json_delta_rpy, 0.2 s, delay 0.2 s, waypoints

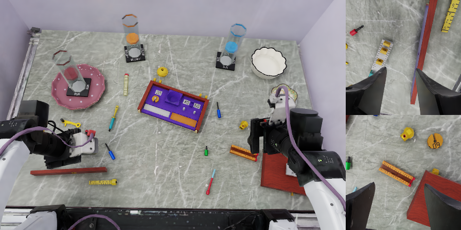R 249 -286 154, 63 11 -77, 18 -98 0, 71. L 198 293 98, 10 -35 -93, -99 -16 -5, 44. Camera 11 12 851, 40 -4 -92, 1 -100 5

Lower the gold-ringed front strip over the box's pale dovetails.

{"right": {"position": {"x": 0.5, "y": -0.1, "z": -1.3}, "rotation": {"roll": -0.1, "pitch": -0.3, "yaw": -0.1}, "grip": 0.79}, "left": {"position": {"x": -32.5, "y": 16.8, "z": -7.0}, "rotation": {"roll": 1.0, "pitch": 1.7, "yaw": -5.0}, "grip": 0.50}}
